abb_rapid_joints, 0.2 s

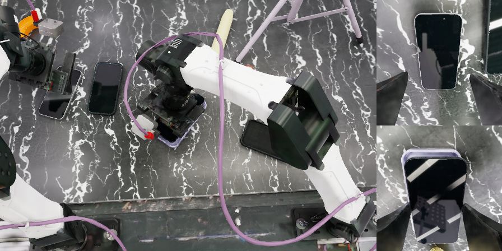R joints 50 134 114 -70 -21 -91, 274 59 40, -27 23 -94, 62 78 1, 72. L joints 12 105 75 -43 11 29, 370 366 64, 33 -13 -94, -33 -94 1, 89. Camera -5 35 798, 32 -1 -95, -5 -100 -1
T_ROB_R: MoveAbsJ [50.1,133.6,114.0,-69.6,-21.3,-91.3], vmax, fine, tool0;
T_ROB_R: g_MoveTo 71.5;
T_ROB_L: MoveAbsJ [11.7,104.8,75.1,-42.9,10.9,29.3], vmax, fine, tool0;
T_ROB_L: g_MoveTo 89.4;

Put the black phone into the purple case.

T_ROB_R: MoveAbsJ [50.3,133.9,113.1,-69.4,-21.5,-90.7], vmax, fine, tool0;
T_ROB_R: g_MoveTo 31.1;
T_ROB_L: g_MoveTo 90.2;
